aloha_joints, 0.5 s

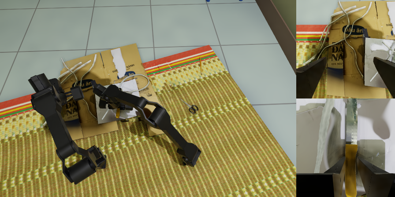R joints 54 135 110 -59 11 60, 306 143 17, 22 -1 -98, -12 -99 -1, 18. L joints 31 68 69 -56 8 11, 270 361 225, 56 17 -81, 29 -96 0, 86. Camera -123 -16 928, 46 -2 -89, -4 -100 0
[0.536, 1.184, 1.204, -0.983, 0.143, 0.193, 1.00, 0.945, 2.348, 1.921, -1.024, 0.185, 1.052, 0.20]

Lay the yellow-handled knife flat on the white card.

[0.536, 1.184, 1.204, -0.983, 0.143, 0.193, 1.00, 0.944, 2.346, 1.942, -1.051, 0.183, 1.048, 0.39]
